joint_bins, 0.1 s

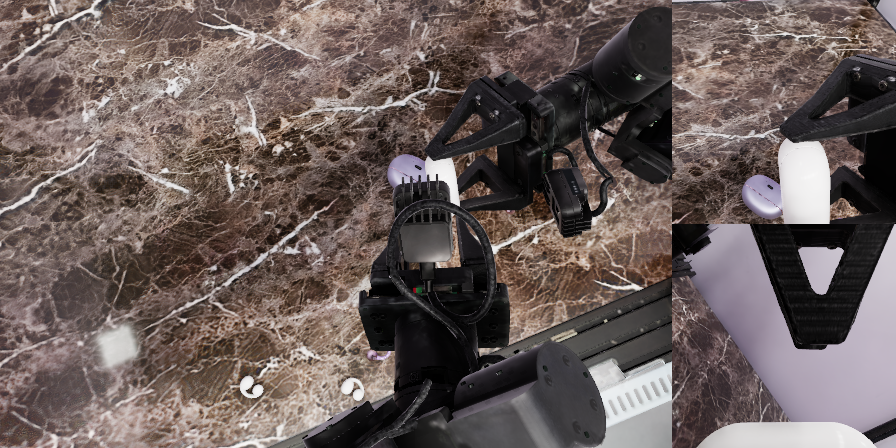R joints 41 97 38 63 -62 -55, 220 -53 225, -13 99 4, 52 4 85, 68. L joints -83 95 83 -32 -46 -49, 177 -14 264, 78 -39 -49, -34 -92 20, 40. Camera 124 88 753, 17 -7 -98, -38 -93 0

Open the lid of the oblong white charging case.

128 128 128 128 128 128 172 127 132 134 122 126 125 110
